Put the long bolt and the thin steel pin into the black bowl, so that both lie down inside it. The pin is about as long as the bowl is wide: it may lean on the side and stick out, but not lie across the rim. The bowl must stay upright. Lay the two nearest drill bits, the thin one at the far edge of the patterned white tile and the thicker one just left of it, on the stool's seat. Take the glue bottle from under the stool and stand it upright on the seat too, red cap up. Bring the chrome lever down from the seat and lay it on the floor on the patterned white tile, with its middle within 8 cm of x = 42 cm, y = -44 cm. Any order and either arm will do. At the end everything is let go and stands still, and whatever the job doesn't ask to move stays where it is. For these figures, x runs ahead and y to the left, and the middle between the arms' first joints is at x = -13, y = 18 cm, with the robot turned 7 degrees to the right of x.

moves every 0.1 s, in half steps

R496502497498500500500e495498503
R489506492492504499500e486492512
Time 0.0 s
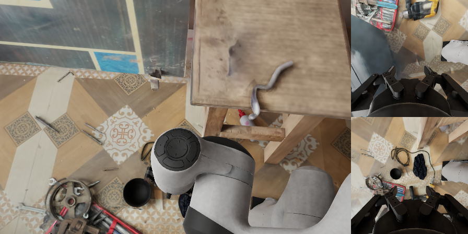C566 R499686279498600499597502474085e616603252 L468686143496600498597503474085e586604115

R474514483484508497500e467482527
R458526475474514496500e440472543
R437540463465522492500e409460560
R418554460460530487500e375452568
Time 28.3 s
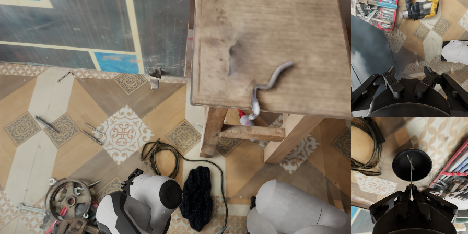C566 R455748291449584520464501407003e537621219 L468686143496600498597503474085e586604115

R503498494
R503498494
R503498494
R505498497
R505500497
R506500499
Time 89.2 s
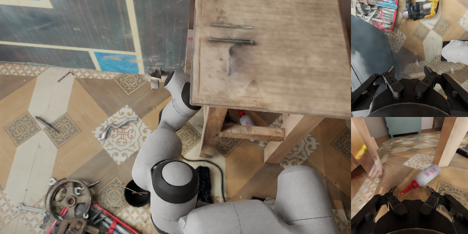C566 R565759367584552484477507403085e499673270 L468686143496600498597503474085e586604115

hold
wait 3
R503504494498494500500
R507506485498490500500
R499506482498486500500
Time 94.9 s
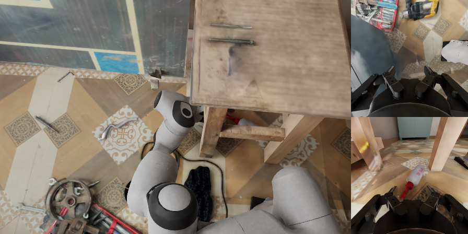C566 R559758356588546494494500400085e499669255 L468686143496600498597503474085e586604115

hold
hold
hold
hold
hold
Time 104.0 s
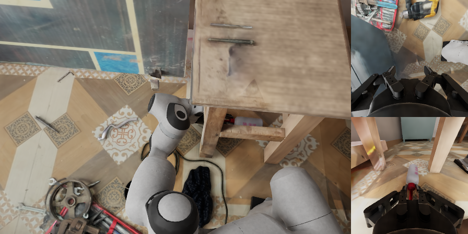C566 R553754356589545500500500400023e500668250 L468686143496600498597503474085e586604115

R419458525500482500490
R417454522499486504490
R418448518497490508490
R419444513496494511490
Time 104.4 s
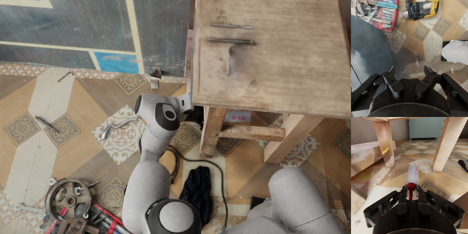C566 R542749359587548509510501400023e500665247 L468686143496600498597503474085e586604115

R418434506495498517490
R415428502494500521490
R403414496493502529490
R392404492492504537490
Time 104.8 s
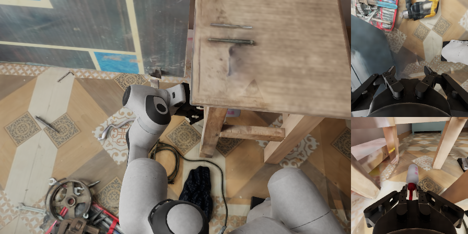C566 R529740361581557511513501401023e503656246 L468686143496600498597503474085e586604115

R379388485490504545490
R369376482487504553490
R366366475486502557490
R365362471486502560490
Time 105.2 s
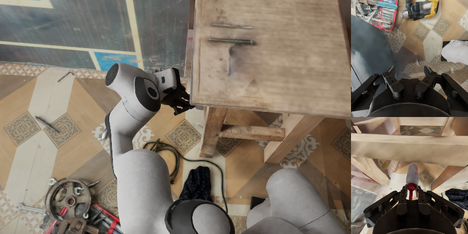C566 R512721361566574510514502401023e509641245 L468686143496600498597503474085e586604115

R372354468484502560490
R380350467484500558490
R392340469485500554490
R401334471485498552490
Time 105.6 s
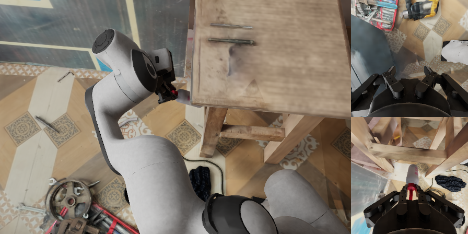C566 R498702358546588508514501401023e518626245 L468686143496600498597503474085e586604115

R414326471485498552490
R424318471487498553490
R438312473487496551490
R448308473487496551490
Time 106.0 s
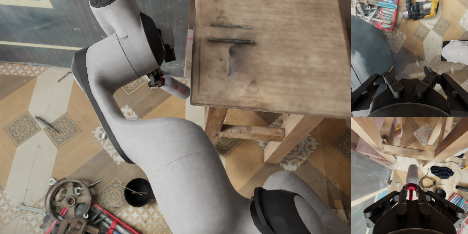C566 R488673356521598505516501401023e530614247 L468686143496600498597503474085e586604115

R458306475487496551490
R466302476489494553490e588440529
R478300476489494553490e587446527
R486298473491492553490
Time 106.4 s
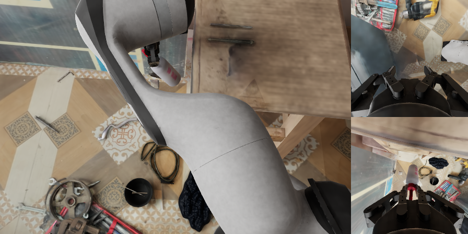C566 R486650355500600503517503401023e540606249 L468686143496600498597503474085e586604115

R499296471491492551490
R507296471493492552490
R524298468494492548490
R537300464496492546490
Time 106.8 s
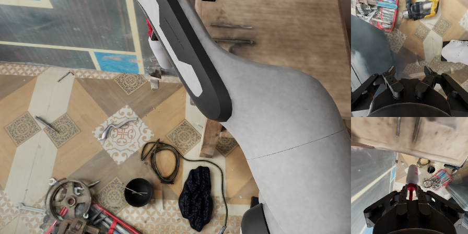C566 R489623354475597500517505402023e550601252 L468686143496600498597503474085e586604115

R562314460499492542490
R583324455500494538490
R610356452501498529490
R628384449502500523490
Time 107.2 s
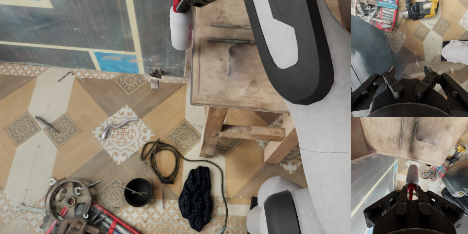C566 R506598352456590500515507401023e558598253 L468686143496600498597503474085e586604115

R622438450504502515490
R608480447505504509490
R572516449505504505490
R539538448506504503490e439530429
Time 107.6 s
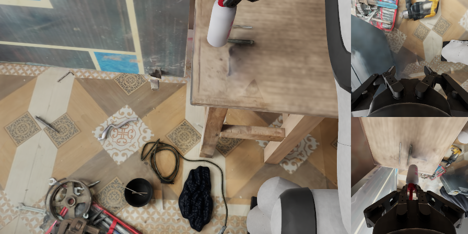C566 R525596351451587500512507401023e560598250 L468686143496600498597503474085e586604115

R513542449e430534433
R502538454506502499490
R499528459506502499490
R494516464508502499490
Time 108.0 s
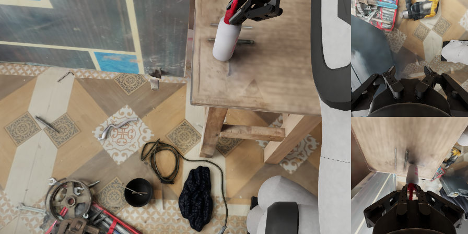C566 R528604348452588500511506401023e556600245 L468686143496600498597503474085e586604115

R491506470508500499490e444528470
R490500474508500501490e445526476
R490498476508500499490
R488498476506500499490
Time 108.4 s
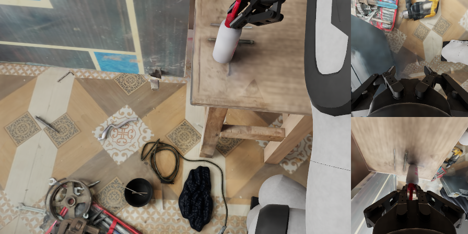C566 R529605347450587501511508401023e553602243 L468686143496600498597503474085e586604115

R488498478505500497490
R486498477505500497490
R486498477
R486498477
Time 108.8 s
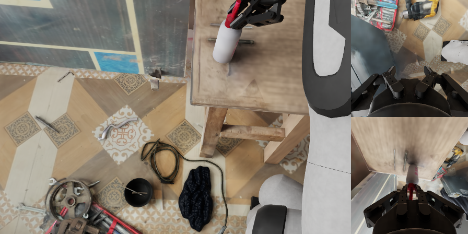C566 R529605347450587502510508401023e551602242 L468686143496600498597503474085e586604115

R486498477
R487498480
R491498484
R493498491
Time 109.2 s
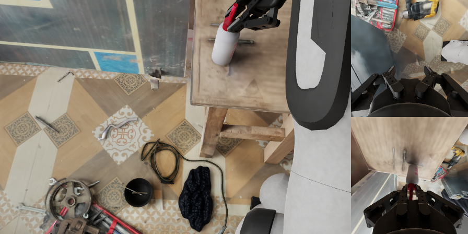C566 R527604345452588504510510401023e548604241 L468686143496600498597503474085e586604115

R497500495
hold
hold
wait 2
R500500498498498502539
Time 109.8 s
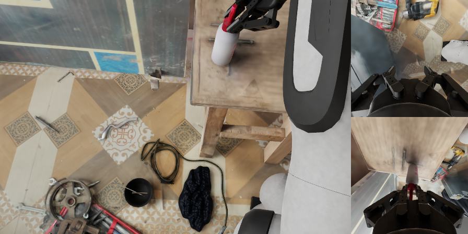C566 R527604345452588504510510401023e547604241 L468686143496600498597503474085e586604115

R500498498498498502539
R500498498498498502539
R500496502500498502529
R501490504502498500517e492500511
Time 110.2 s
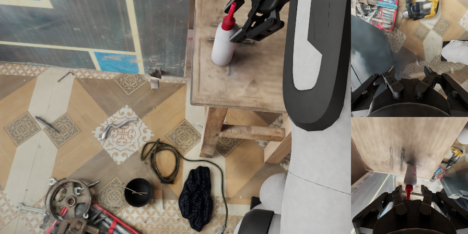C566 R527606344452588502511509401060e547604241 L468686143496600498597503474085e586604115

R499488504e490502512
R501474504
R501462504
R500434502
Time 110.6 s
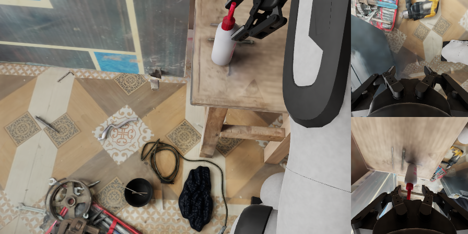C566 R527603344451587503511510401062e546604242 L468686143496600498597503474085e586604115

R498410502
R482394501
R467384501e549468571
R459402501493500503500e544472566
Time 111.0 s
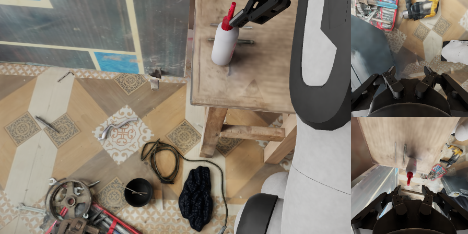C566 R523591342452588505511512401062e548603246 L468686143496600498597503474085e586604115

R459424501493500503500
R477450502493500503500
R491470503
R502480502
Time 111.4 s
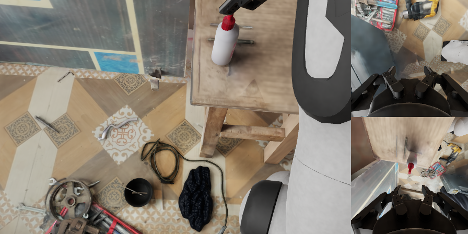C566 R519585342453588505512512401062e550601250 L468686143496600498597503474085e586604115

R503484505
R503486505
R503486505
R504486503
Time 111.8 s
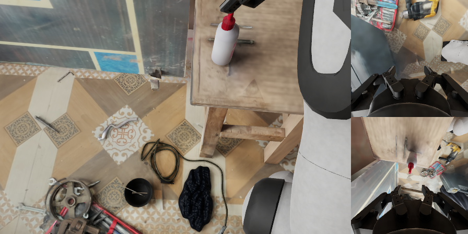C566 R519584342452588504511510401062e551601251 L468686143496600498597503474085e586604115

R502490502
R500494502
hold
hold
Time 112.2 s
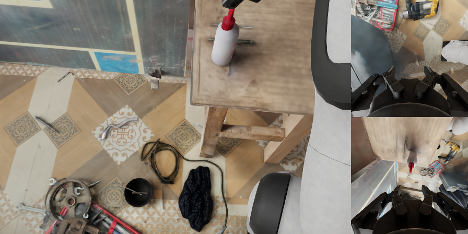C566 R520583343451587502511509401062e553600253 L468686143496600498597503474085e586604115

R498504498
R498504498
hold
hold
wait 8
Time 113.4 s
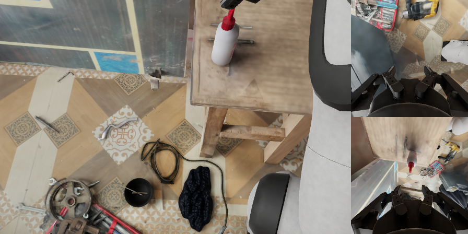C566 R519583343451587502511509401062e553600253 L468686143496600498597503474085e586604115

hold
hold
hold
hold
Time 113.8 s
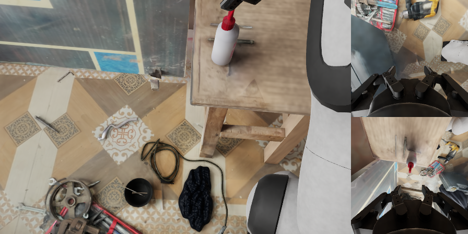C566 R519583342451587502511509401062e553600253 L468686143496600498597503474085e586604115

hold
hold
hold
hold
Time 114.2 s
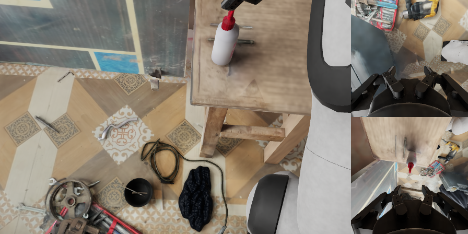C566 R519583343451587502511509401062e553600253 L468686143496600498597503474085e586604115

hold
hold
hold
hold
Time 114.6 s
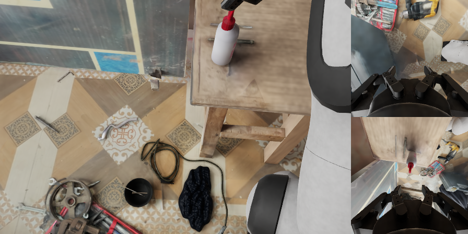C566 R519583342451587503511509401062e553600253 L468686143496600498597503474085e586604115

hold
hold
hold
hold
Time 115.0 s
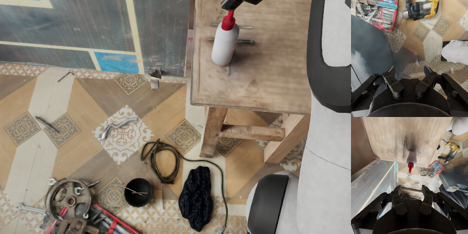C566 R519583342451587503511509401062e553600253 L468686143496600498597503474085e586604115

done
